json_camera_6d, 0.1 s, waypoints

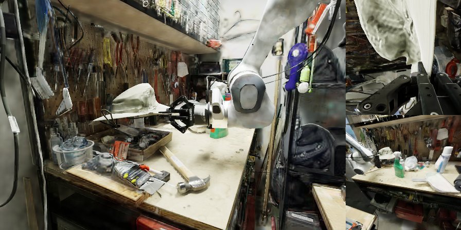R -36 -3 641, -97 -1 25, 1 100 7, 8. Camera 268, -1 -98 -18
{"arm": {"position": [-0.036, -0.003, 0.641], "rotation": [0.251, -0.065, 0.966, 0.006, 0.998, 0.065], "gripper": 0.008}}

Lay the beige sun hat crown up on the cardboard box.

{"arm": {"position": [-0.047, 0.016, 0.643], "rotation": [0.243, -0.088, 0.966, 0.041, 0.996, 0.080], "gripper": 0.000}}
